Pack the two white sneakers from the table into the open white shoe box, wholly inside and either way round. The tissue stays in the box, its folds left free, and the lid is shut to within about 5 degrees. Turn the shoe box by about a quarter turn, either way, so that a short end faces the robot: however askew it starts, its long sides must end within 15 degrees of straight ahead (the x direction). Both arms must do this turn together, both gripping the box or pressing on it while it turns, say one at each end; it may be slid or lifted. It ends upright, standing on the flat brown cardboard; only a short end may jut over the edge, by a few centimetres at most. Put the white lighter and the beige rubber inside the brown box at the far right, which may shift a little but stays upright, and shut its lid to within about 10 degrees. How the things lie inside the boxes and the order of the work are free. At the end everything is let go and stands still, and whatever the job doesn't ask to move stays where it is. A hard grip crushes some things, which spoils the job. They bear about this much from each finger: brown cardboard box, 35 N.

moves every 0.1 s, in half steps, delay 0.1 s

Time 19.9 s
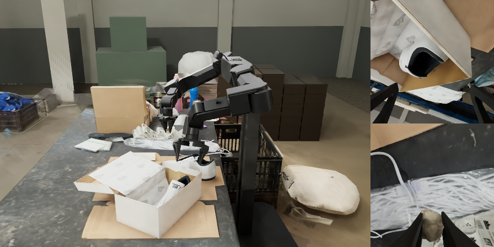C520 R473682699500600490405503530023e479627782 L503665566487588455593526525099e574588578

R495470578508500501500 L511520580508474499500
R502478577506500499500e501446563 L509522585510476499500
R497478580506504499500e501436563 L510520590510478499500
R491472583508504503500 L512518588510476499500
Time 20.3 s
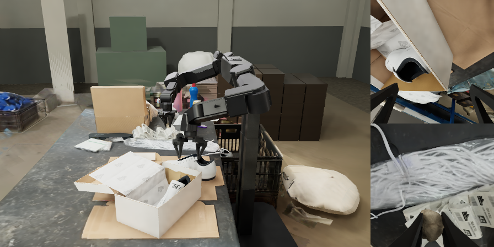C520 R472679713502600495405503532023e479619793 L504666579496590457583527549099e572589578

R497476580506504499500 L514520590510476499500
R503480579506502499500e513448560 L512518590510476499500
R499476578504502498500e514436558 L514518592512478497500
R495472582506502501500 L514518590512476499500
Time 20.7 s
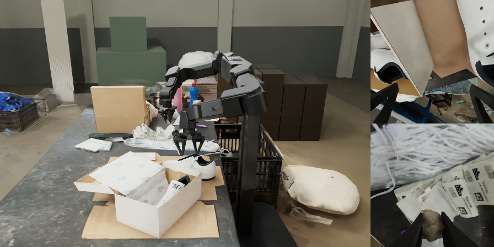C520 R472677727504600500407504535023e481611804 L504668593503593463567526570099e567591578

R497478580506506501500 L516518588510476499500
R503482579506504499500e522448553 L518518591510478497500
R504478577506504497500e523438549 L516516590512478497500
R495472580508504501500 L515514586512480499500
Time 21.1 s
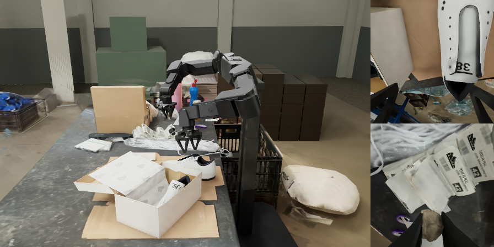C520 R472675742507600504408505539023e485603814 L505670607509595470547522586099e561594579

R499478578506504499500 L515510564508488499500
R503480579506504497500 L515508548506496497500
R502478575504506498500e532444542 L513506528
R501478564504506500500e527440533 L512504517
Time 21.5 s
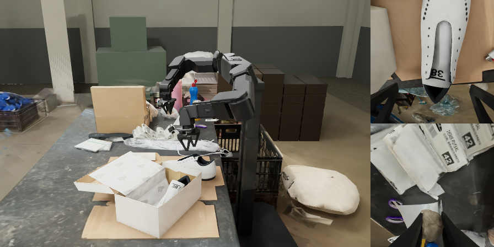C520 R472673756509599508409505542023e490597822 L506672616511596475536519591099e555597580

R500478552506502501500 L511504513
R504484539 L511504511e490482503
R504486537502502500500 L511504511e488478503
R500484536e515460512 L503496508
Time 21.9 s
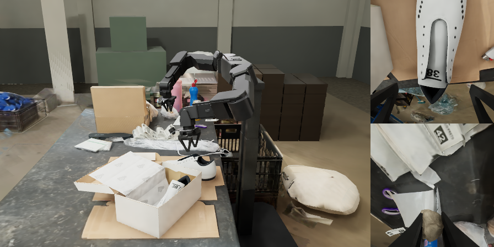C520 R472672765511599510410505543023e493591826 L507673617513596476536518591099e554597580

R499484528502502500500e509456505 L505500509
R499482524 L506504505
R500488516
R502488520 Le488476503
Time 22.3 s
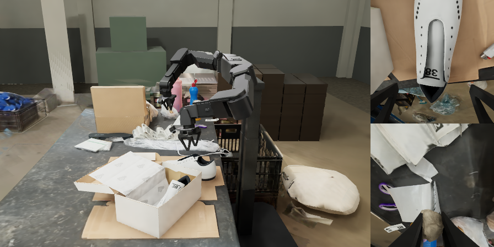C520 R472671769511599512410505544023e494586827 L507672618513596476538517591099e554595580

R500486522500504500500 Le487474505
R497484524e513478511 L496494498
R498486516e509478507 L504504502
R494486513 L504504500
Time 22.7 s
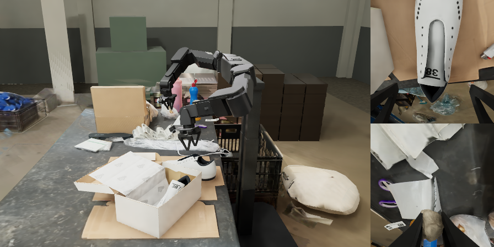C520 R473671772512598512410506544023e495585829 L507672618512596476538517591099e552593581

R497490508
R497490508
R497490508
R497490508
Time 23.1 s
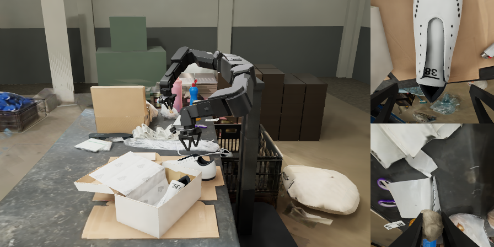C520 R473671772512598512410505544023e496584829 L507672618513596476538518591099e552593581

R498492504
R500494500
hold
hold
